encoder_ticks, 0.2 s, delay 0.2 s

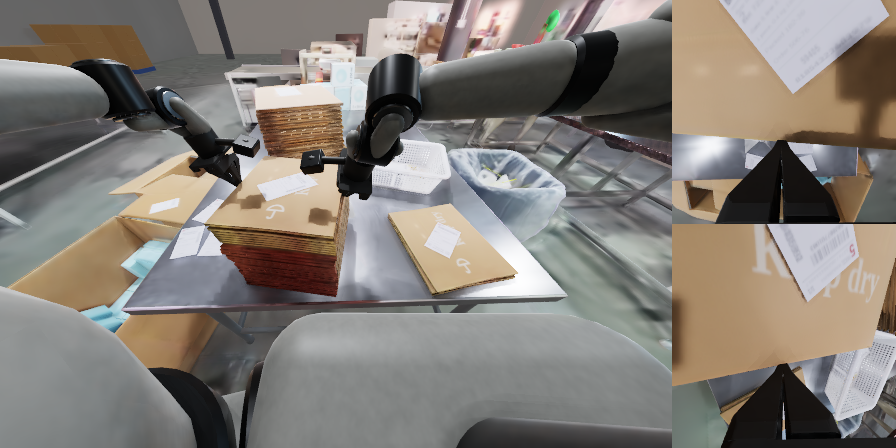R joints -92 33 -74 -119 58 66 -13, 433 37 221, 36 19 -91, 93 -7 35, 0. L joints -85 75 -74 -95 17 0 -74, 469 311 223, 7 -22 -97, -99 11 -10, 0. Torso joints 517. Base. Camera 63 61 499, 69 0 -72, 0 -100 0
997,2427,1208,691,2708,2796,1905,0,1085,2906,1203,969,2240,2045,1202,0,517,0,0,2048

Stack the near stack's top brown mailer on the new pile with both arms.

972,2419,1241,702,2742,2834,1895,0,1043,2927,1203,947,2248,2071,1171,0,517,0,0,2048
